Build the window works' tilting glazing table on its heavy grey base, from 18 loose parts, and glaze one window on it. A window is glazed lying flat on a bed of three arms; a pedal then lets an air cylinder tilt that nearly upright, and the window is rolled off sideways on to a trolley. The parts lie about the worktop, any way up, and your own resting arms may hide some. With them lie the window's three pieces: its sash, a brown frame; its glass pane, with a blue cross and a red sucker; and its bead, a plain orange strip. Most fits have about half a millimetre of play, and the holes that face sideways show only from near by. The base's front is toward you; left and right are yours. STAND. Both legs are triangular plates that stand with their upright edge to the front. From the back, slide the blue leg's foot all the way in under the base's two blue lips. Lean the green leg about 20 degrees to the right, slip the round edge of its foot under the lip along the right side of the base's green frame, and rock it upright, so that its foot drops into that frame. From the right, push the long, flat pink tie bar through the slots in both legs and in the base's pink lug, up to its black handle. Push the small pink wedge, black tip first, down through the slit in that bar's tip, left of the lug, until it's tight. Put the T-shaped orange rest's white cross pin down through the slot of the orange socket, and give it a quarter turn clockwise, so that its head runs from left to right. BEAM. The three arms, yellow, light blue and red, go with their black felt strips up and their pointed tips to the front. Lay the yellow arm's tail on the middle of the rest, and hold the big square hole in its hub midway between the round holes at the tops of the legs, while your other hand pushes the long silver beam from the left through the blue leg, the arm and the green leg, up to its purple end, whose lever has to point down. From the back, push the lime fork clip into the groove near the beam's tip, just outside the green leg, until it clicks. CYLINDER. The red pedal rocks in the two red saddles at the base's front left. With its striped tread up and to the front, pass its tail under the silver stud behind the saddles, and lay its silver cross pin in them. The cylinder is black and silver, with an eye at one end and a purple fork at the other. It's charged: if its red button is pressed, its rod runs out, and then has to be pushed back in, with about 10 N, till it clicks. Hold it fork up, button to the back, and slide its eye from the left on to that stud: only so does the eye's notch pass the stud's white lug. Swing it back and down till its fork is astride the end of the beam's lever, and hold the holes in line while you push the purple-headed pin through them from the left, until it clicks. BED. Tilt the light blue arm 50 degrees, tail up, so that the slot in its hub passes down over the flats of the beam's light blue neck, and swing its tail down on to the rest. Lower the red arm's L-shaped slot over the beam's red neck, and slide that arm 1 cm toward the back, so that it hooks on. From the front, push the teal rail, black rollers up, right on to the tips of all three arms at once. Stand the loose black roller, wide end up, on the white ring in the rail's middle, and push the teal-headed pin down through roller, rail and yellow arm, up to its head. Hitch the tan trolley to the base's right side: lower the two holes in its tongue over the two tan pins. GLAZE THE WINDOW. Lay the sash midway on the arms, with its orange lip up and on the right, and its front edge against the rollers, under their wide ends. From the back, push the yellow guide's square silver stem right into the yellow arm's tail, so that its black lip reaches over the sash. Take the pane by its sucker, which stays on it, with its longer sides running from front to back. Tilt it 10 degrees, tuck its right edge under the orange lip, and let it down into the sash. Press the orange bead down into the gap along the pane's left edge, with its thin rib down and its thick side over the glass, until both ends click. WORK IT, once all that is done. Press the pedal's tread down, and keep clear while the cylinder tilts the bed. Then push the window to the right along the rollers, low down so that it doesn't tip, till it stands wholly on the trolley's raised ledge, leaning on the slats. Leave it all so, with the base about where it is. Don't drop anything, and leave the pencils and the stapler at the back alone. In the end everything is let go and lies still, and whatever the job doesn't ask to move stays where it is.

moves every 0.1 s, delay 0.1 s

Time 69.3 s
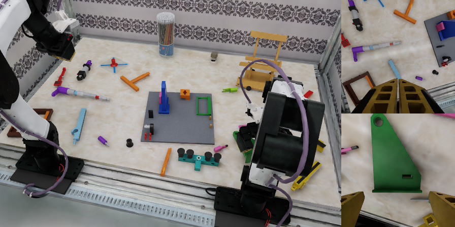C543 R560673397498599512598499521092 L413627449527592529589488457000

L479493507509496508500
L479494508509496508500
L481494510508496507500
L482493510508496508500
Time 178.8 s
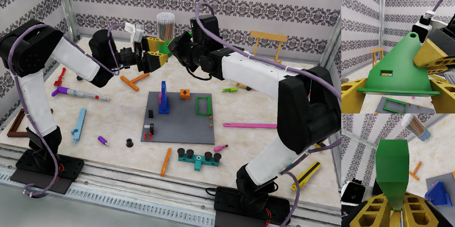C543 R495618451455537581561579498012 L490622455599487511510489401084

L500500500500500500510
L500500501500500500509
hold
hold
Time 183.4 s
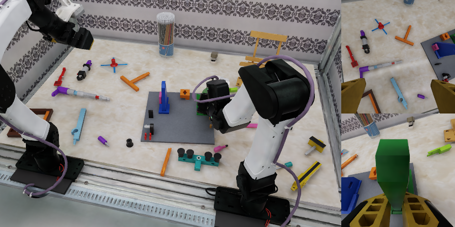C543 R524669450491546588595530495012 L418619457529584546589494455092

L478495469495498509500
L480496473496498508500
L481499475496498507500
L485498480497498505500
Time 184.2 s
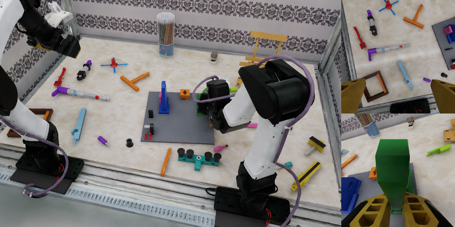C543 R524669450491546588595530494012 L409621449519590540591499459092

L494509493
L496508496
L497505497
L496504499
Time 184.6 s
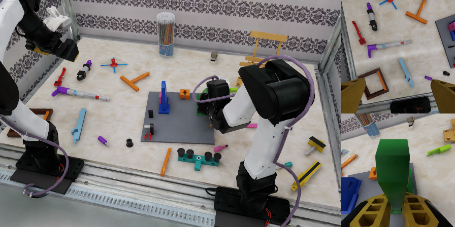C543 R524669450491546588595530494012 L407624448518592536591498460092

L496504501503499500500
L497503501503498500500
L498499500503499500500
L499497500503499500500
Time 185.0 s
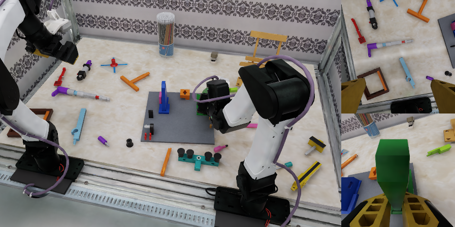C543 R524669450491546588595530494012 L406626449517592536592498460092

L499497499503499500500
L499497499503499500500
L499497499503499500500
L499497498
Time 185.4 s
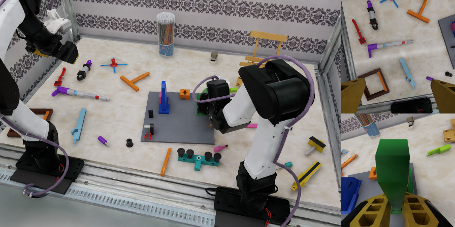C543 R524669450491546588595530494012 L406626449517591537592499460092

L499498498
hold
hold
hold
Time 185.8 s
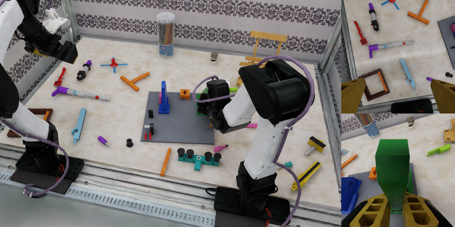C543 R524669450491546588595530494012 L406625449517591539592500460092

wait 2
R500503500
R501505500500501500490
R500506500
R499507501501501501490
R499508502
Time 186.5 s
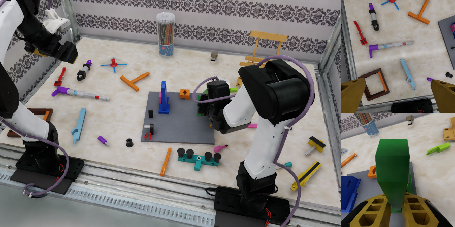C543 R525670449491547588595530494012 L406625449517591539592500461092

R498508502
R498508501500501501490
R499510499
R500510498
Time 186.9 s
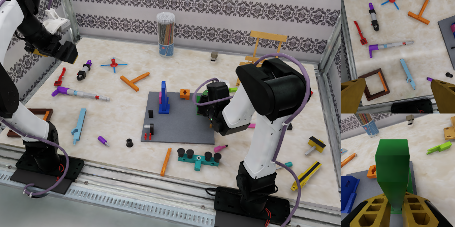C543 R524671450491546588595530494012 L406625449517591539592500461092

R500510498
R501509498
R501509498
R500509498
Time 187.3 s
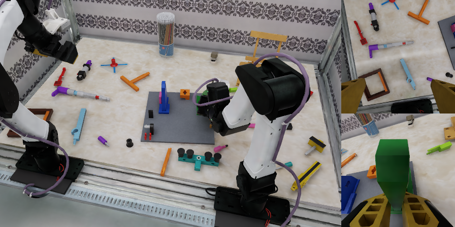C543 R524671450491545589595530495012 L406625449517591539592500461092

R501509498
R501507497
R501505497
R500505498
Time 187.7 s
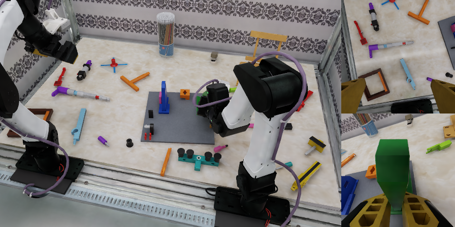C543 R525672450491545589595531493012 L406625449517591539592500461092

R500505498497500499490
R500505498497500499490
R500505498497500499490
R500505498497500498490
R500505498497499498490
R500505498497499499490
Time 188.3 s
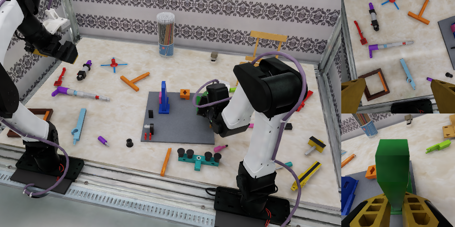C543 R525672450492545589595531493012 L406625449517591539592500461092

R500505498497499499490
R500505498
R503505498497500499490
R506504498
R508505498498500498490
R508505497497500498490
R509506497497500497490
R510506496497500497490
R511506496497501495490
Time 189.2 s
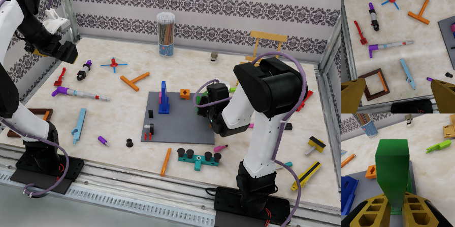C543 R525672450491545589595532494012 L406625449517591539592500461092

R511507496497502494490
R510507496497502493490
R510507496497502491490
R509507496496503488490
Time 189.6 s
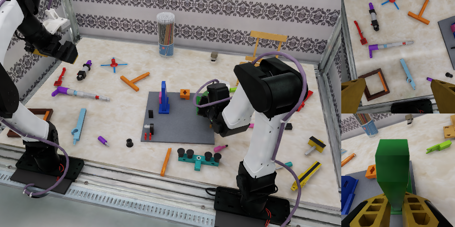C543 R525672450491546589595530494012 L406625449517591539592500461092

R510508496496503486490
R510508496496503485490
R510508496496503485490
R510508496496503485490
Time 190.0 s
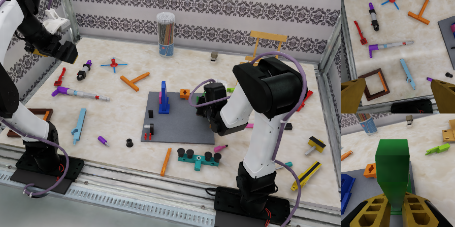C543 R524672450495547588597521494012 L406625449517591539592500461092

R510507496496504486490
R509507496496503486490
R508508496496502486490
R507509496496502486490
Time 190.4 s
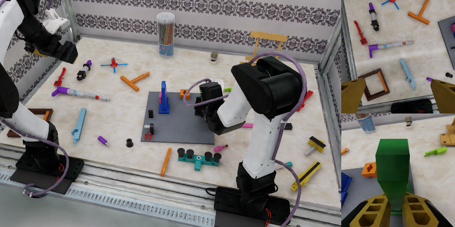C543 R524672450499547588599515493012 L406625449517591539592500461092

R507509496496501486490
R507510495496501486490
R507511495495501487490
R507512496495501488490
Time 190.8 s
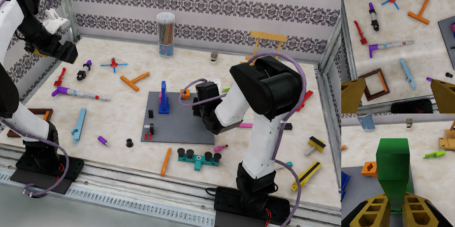C543 R523671450503547588599508493012 L406625449517591539592500461092

R506512496495501489490
R506512496496501491490
R505511497496501492490
R504509498497500494490
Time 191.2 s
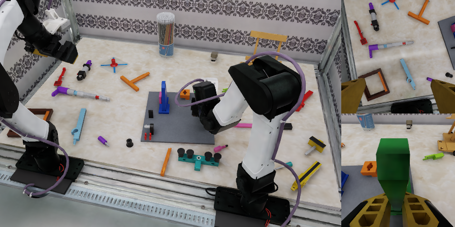C543 R523671450505546588600503493012 L406625449517591539592500461092

R502508499497500496490
R502508499497499496490
R502508499497500496490
R502508499497499496490
R503508499497500496490
R502508498497499497490
R503508498497499497490
R503508498497499497490
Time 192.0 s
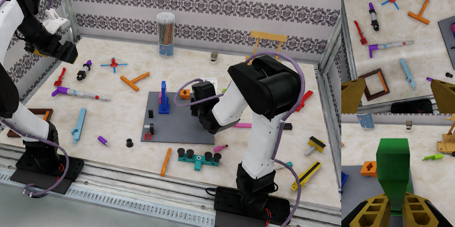C543 R522671450505546588600502493012 L406625449517591539592500461092

R503508498497500497490
R502508498497500497490
R502508497497500498490
R503508497497500498490
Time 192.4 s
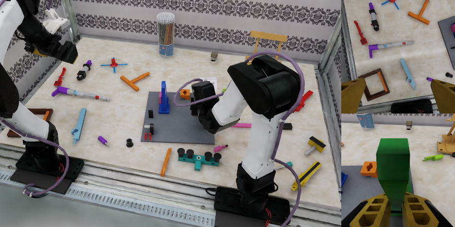C543 R522671451506546588600501493012 L406625449517591539592500461092

R503508497497500498490
R503508497497500498490
R504507497497500500490
R504505497498500502490
R503504497498500504490
R501503498498499507490
R501501498498499509490
R500500498498499509490
R500499497499499510490
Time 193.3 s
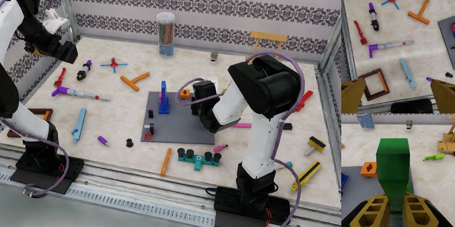C543 R523671451504547588600505493012 L406625449517591539592500461092

R500498497500499511490
R501498497500499512490
R501497497501499514490
R502498496501500514490
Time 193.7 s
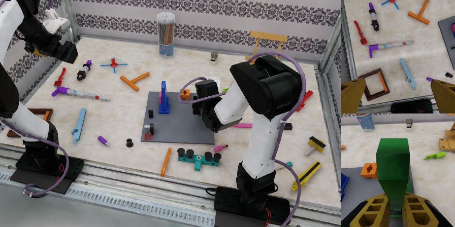C543 R523671451501548588599510493012 L406625449517591539592500461092

R502499495501500515490
R502500495501500514490
R502500495501500514490
R502500495501500513490
